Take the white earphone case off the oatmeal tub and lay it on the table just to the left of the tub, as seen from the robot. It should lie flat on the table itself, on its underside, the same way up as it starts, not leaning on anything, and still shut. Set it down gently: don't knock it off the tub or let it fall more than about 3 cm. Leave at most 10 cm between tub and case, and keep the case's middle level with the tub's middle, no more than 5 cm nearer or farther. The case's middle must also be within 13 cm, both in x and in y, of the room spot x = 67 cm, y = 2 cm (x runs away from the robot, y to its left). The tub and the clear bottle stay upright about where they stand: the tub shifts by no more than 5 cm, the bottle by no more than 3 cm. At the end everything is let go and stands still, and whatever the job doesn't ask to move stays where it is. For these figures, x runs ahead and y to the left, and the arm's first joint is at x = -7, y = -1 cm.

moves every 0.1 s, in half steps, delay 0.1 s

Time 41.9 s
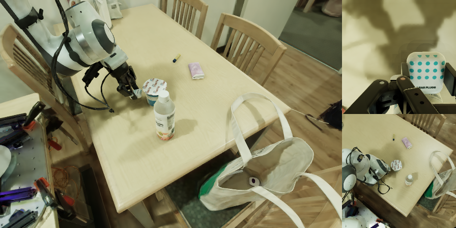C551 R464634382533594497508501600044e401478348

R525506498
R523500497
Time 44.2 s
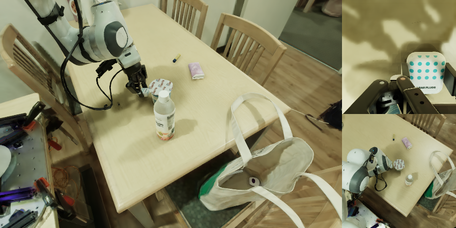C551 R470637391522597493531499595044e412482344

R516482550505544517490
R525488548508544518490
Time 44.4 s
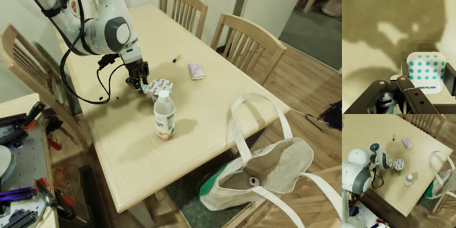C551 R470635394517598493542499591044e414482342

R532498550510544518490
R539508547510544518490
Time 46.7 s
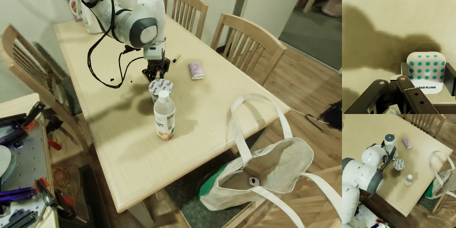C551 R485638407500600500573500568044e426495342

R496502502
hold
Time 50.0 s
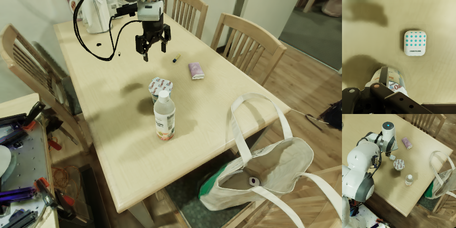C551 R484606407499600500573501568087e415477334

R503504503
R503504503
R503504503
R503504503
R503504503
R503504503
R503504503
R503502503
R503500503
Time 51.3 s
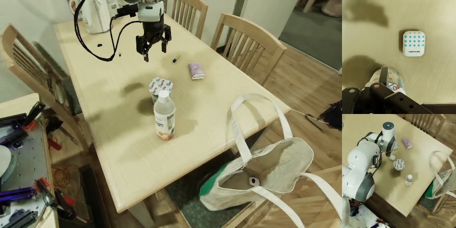C551 R484606408499600500573500568087e415477334

hold
hold
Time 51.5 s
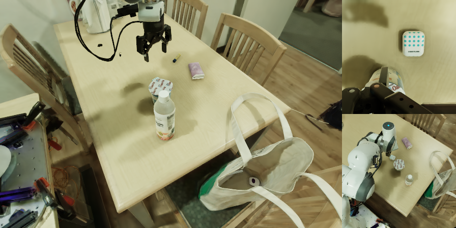C551 R485606408499600500573500568087e415477334

hold
hold
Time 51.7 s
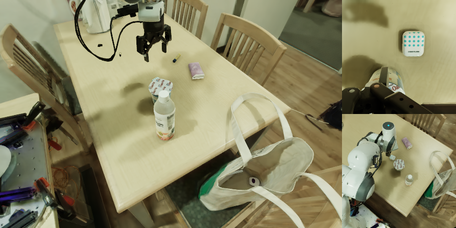C551 R485606408499600500573500568087e415477334

hold
hold
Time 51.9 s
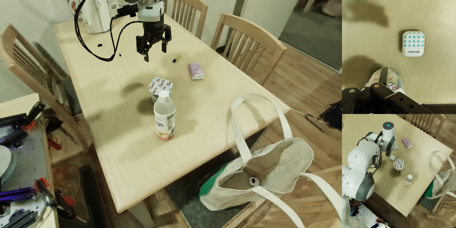C551 R485606408499600500573500568087e415477334

hold
hold
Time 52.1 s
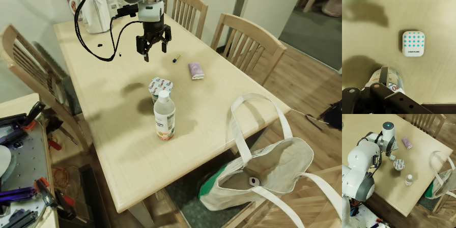C551 R485606408500600500573500568087e415477334

hold
hold
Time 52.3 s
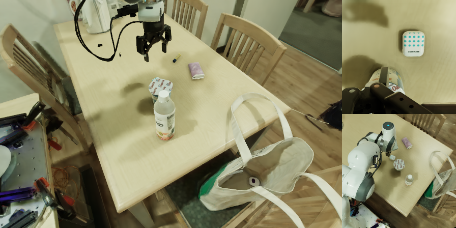C551 R485606408500600500573500568087e415477334

hold
hold
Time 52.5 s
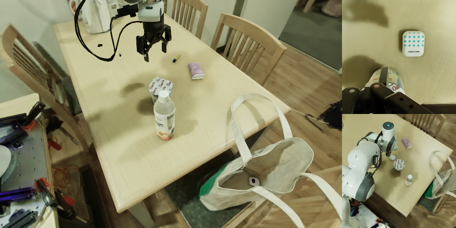C551 R485606408500600500573500568087e415477334

done
